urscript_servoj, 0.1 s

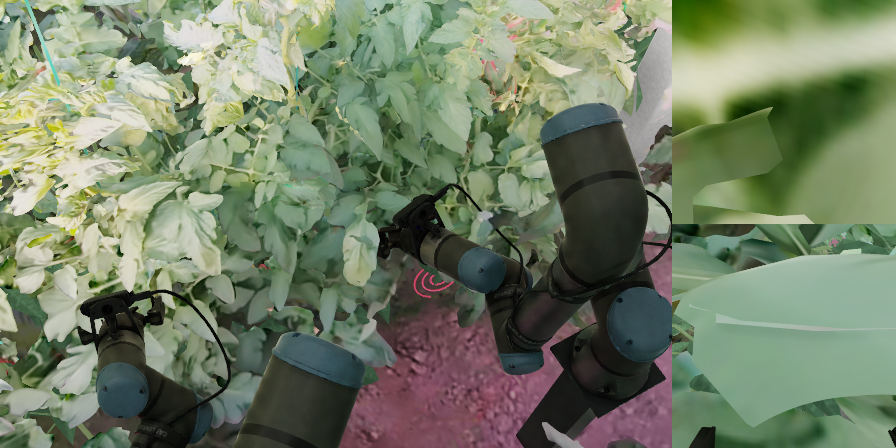R joints -21 -112 -150 37 45 35, 453 -107 734, 86 20 -47, 23 -97 0, 87. L joints -48 -82 -151 2 51 39, 488 410 792, 79 -16 -59, -20 -98 0, 87. Camera -238 353 2193, 43 -23 -88, -47 -88 0
servoj([-0.3683, -1.9468, -2.6161, 0.6391, 0.7788, 0.6132]) # right
rq_move(1) # right
servoj([-0.8404, -1.4388, -2.6394, 0.0380, 0.8899, 0.6736]) # left
rq_move(1) # left

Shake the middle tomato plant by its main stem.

servoj([-0.3207, -1.7257, -2.6668, 0.3593, 0.7742, 0.7287]) # right
rq_move(0) # right
